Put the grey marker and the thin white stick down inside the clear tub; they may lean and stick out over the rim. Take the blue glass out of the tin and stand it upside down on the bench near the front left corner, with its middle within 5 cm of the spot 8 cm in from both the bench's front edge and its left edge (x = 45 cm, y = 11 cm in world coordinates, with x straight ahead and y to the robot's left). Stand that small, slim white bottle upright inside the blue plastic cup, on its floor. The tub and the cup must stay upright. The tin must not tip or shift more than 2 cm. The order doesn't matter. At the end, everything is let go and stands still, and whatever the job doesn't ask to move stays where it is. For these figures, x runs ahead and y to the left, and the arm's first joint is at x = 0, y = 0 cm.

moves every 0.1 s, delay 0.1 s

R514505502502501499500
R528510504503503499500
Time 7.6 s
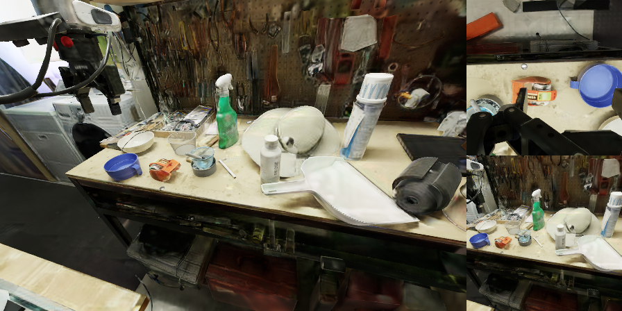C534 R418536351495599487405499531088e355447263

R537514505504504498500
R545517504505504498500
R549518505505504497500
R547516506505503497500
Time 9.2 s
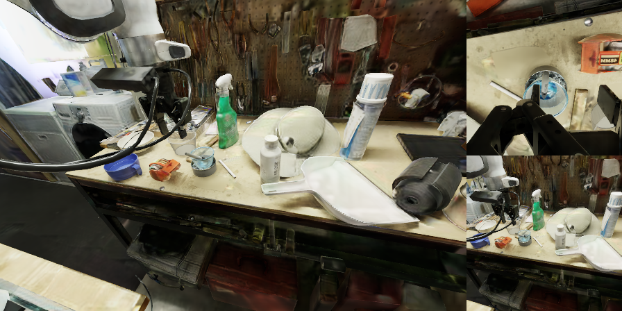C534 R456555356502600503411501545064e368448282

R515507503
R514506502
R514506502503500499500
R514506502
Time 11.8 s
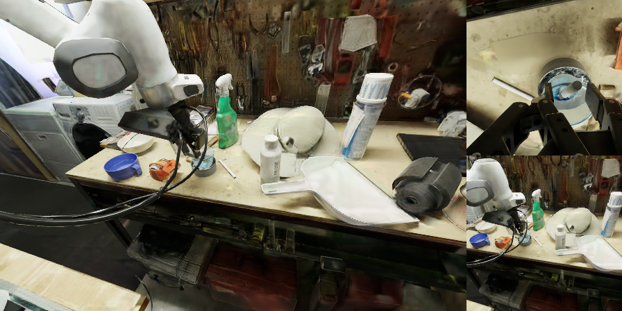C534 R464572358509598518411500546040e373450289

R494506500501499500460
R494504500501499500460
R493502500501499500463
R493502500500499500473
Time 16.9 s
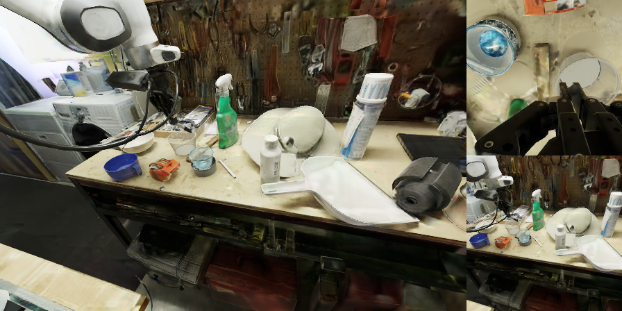C534 R445558387507599511416499554010e369450293

R485522527496503502490
R488525521496503502490
R492525515497503502490
R495524511497503502490
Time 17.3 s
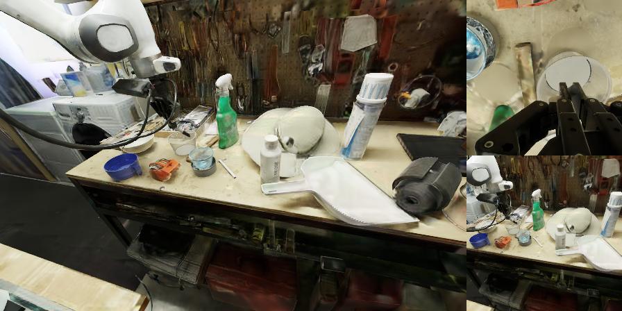C534 R440566394505600507417500556010e371453301

R495522510498502502490
R496516510
R496514509
R496512508
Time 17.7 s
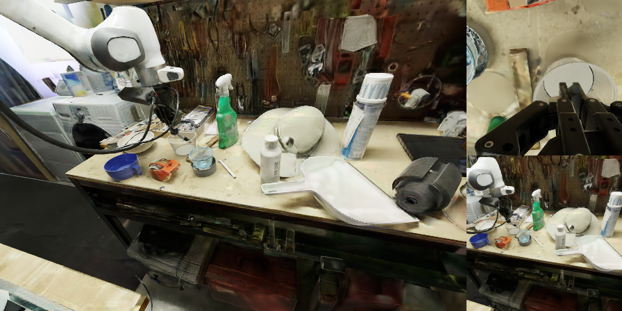C534 R440571395504600504418501557010e373455305

R496511507
R497511507
R497511507
R496512507
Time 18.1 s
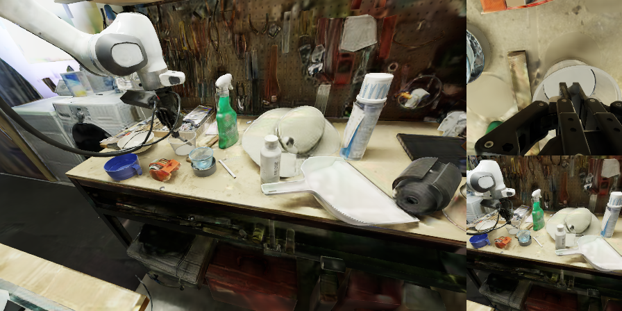C534 R440574395504600503418501558010e373456307

R496510507
R496507506503501500522
R496504505503500500522
R496502505503500500522
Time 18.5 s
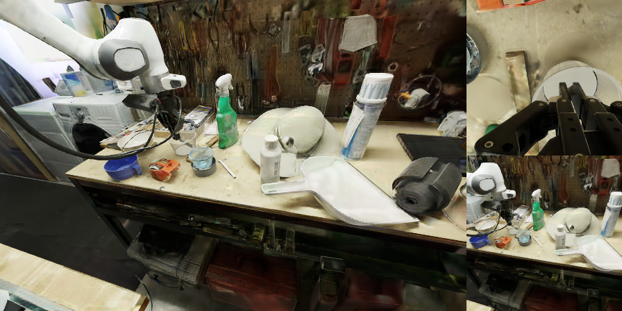C534 R440576395504600503418502558015e374456308

R495502504502500501513
R495502504
R496502503
R497502501
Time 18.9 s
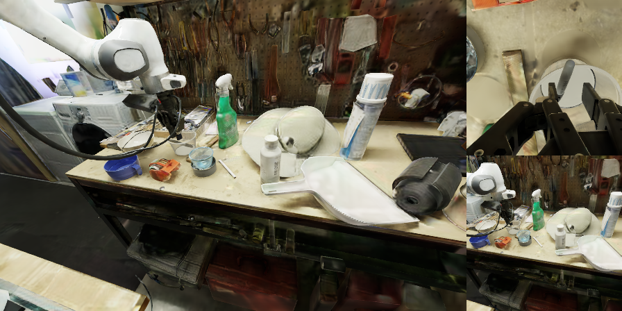C534 R439576396503600504419500558033e374456309

hold
R500501498
R501500498
hold
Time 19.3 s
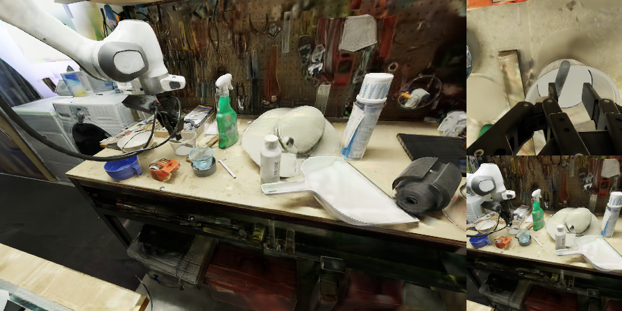C534 R439577397503600505419500558033e374456309

hold
hold
hold
hold
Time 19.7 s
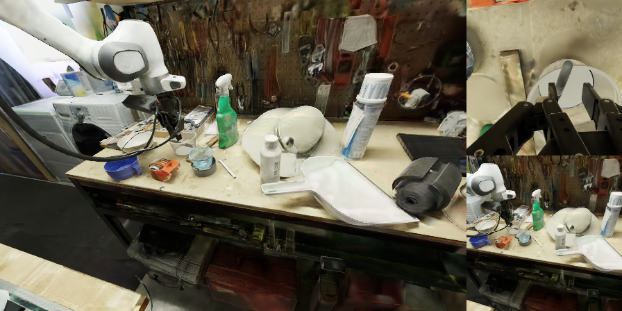C534 R439577397503600505418500558033e373456309

hold
R500490499497495498500
R500481499494490496500
R501477497490484494500
R502475495487481492500
R504477492485479492500
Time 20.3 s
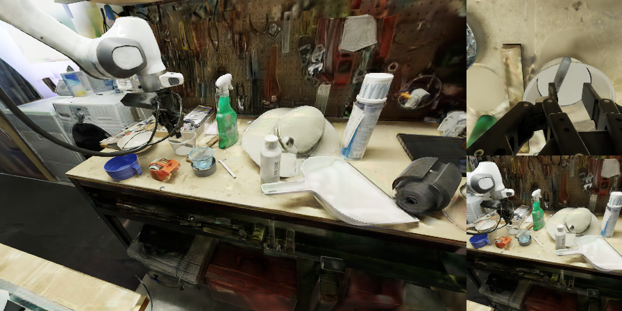C534 R439574397507600502413505549033e373456309

R506479489484478491500
R508482487483478491500
R509483485483478491500
R510485484483478491500
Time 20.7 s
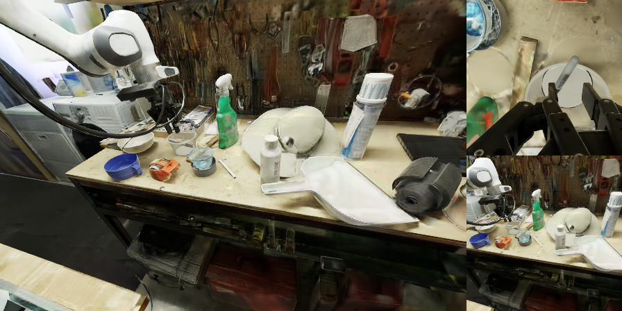C534 R439570396516598491405518527033e371456309

R511486483483478490500
R511487483483478490500
R511488482483478490500
R510490481483478490500
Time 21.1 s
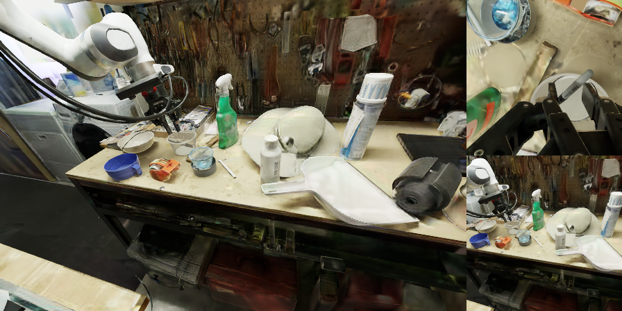C534 R441568392529594482404529498033e370456309

R510492480483478490500
R509493479483478490540
R509493479483478490540
R509493479484478490540
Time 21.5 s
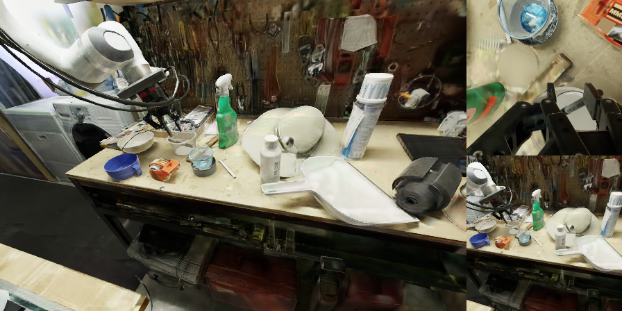C534 R444569389542588476411535471045e369455309

R509493479484478490540
R509493480485477490534
R509493481485477490525
R509494483486477490516
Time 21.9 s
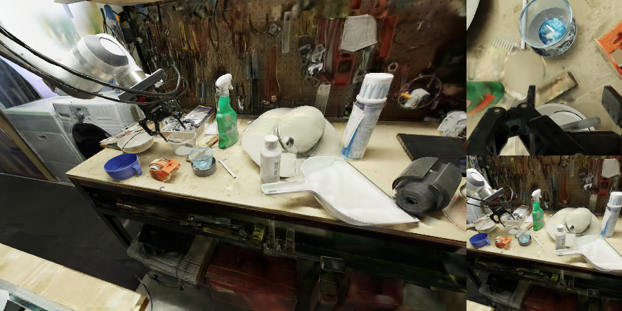C534 R446570385553580474422535449076e368455308

R508494485487477490507
R509495486487476490500
R509495487488476491500
R509496487488476491500
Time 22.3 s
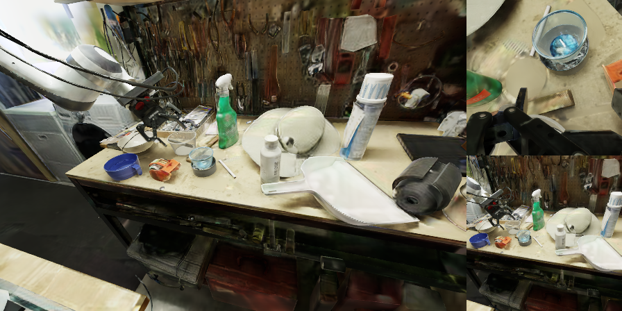C534 R448571381566571477440532427088e367454307

R509495487488477491500
R509495488488477491500
R509495489488476491500
R509495490488476490500
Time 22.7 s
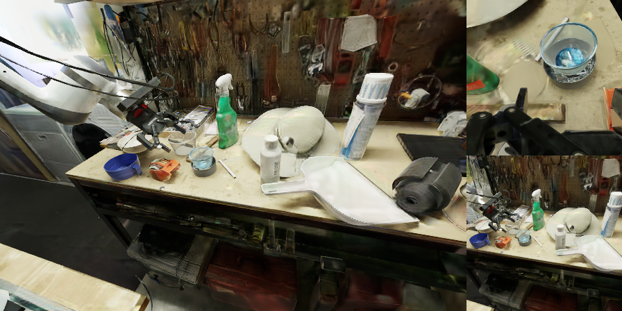C534 R450573377577562485464523410088e367453305

R509495490488476490500
R508495490488476491500
R509495491488477491500
R510495491488477491500
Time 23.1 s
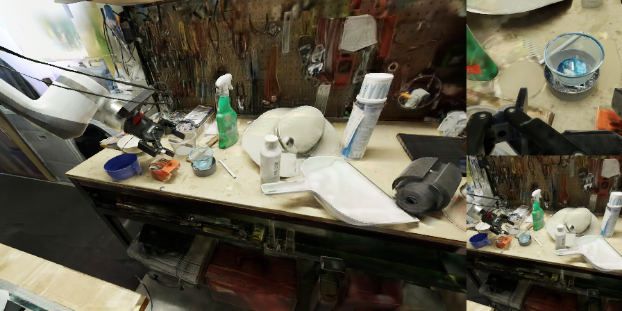C534 R452575375583555495486513402088e367453303

R510495492488477491500
R514498491492483493500
R517500491496489495500
R519500492500494497500
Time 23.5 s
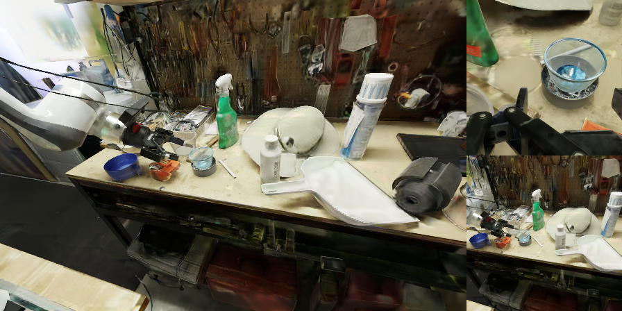C534 R454577371587549507508499400088e368452302

R519500495502497498500
R518501498503499498500
R516501500503499498500
R516502501503499498500
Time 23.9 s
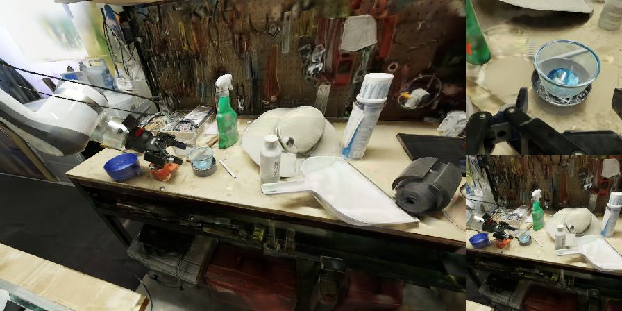C534 R457579368587549508510498401088e369452302

R516502501503499498500
R517502501503500498500
R516501503504500498500
R515499505504500498500
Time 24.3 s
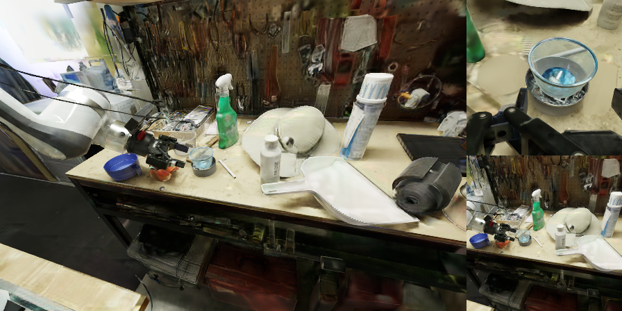C534 R458580367587549508511497401088e370453303

R513497507504499498500
R513496508504499498500
R513495508504499498500
R513495508504500498500
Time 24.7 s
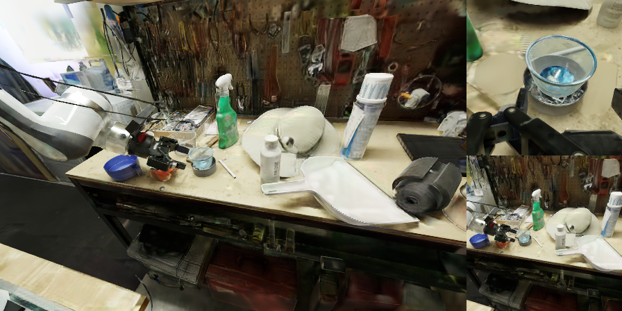C534 R458581367587549509511497401088e370453303

R511496506503500498500
R507498505
R502500504
R499500503
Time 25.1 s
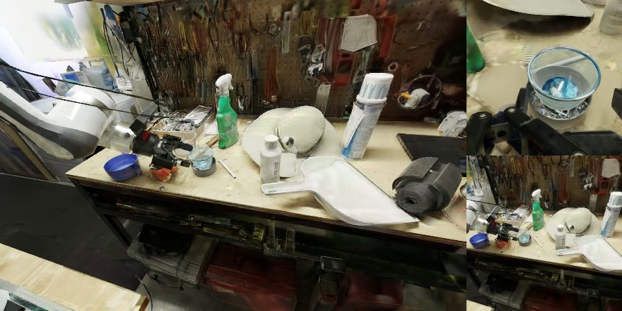C534 R462580368588547510511500401088e371454304

R498500502
hold
hold
R500499498
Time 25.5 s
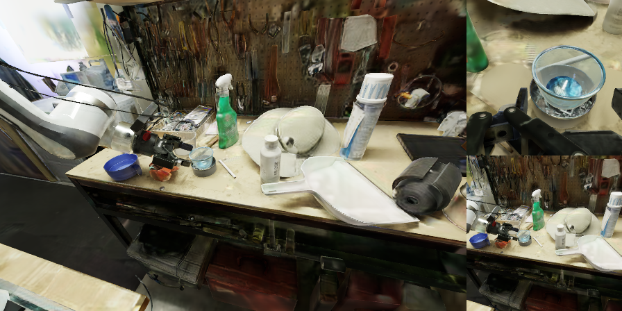C534 R462580369588547510512500401088e371454305

R500499498
R499499498
R499499499
R499499499
R499499499
R503499500
R507499502
R513499503
R517499504
R519501504
R519503504
R518504505
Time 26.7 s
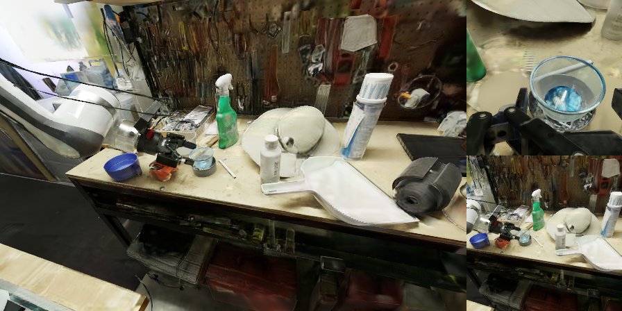C534 R465579369588546510511501401088e372454305

R518504505
R516504504
R514503503
R511503502
